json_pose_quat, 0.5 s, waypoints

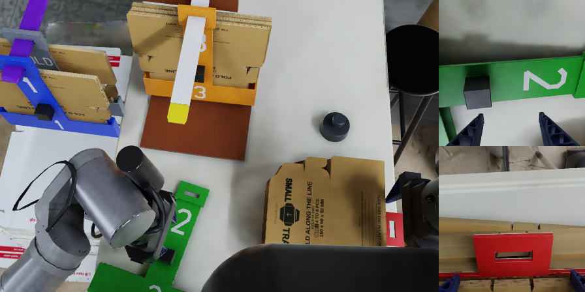R 276 -273 89, 0 10 -100, -100 7 1, 95. L 250 137 81, 0 -13 -99, 96 -27 3, 50. Camera 121 38 891, 36 1 -93, 3 -100 0
{"right": {"position": [0.276, -0.273, 0.089], "rotation": [0.033, -0.681, 0.731, 0.035], "gripper": 0.095}, "left": {"position": [0.250, 0.137, 0.081], "rotation": [0.051, 0.796, 0.602, -0.039], "gripper": 0.050}}

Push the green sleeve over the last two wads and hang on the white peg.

{"right": {"rotation": [0.034, -0.681, 0.731, 0.036]}, "left": {"position": [0.224, 0.145, 0.074], "rotation": [0.000, 0.799, 0.595, -0.086]}}
